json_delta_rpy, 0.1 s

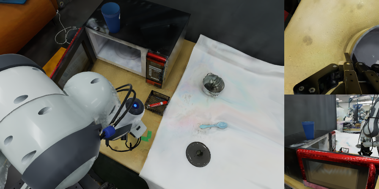R 424 3 43, -14 20 -97, 73 68 3, 5. Camera 297 -242 955, 35 29 -89, 64 -77 0

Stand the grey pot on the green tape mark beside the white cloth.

{"arm": {"position": {"x": 0.6, "y": 0.4, "z": 1.5}, "rotation": {"roll": -0.1, "pitch": 0.0, "yaw": -0.9}, "grip": 0.44}}
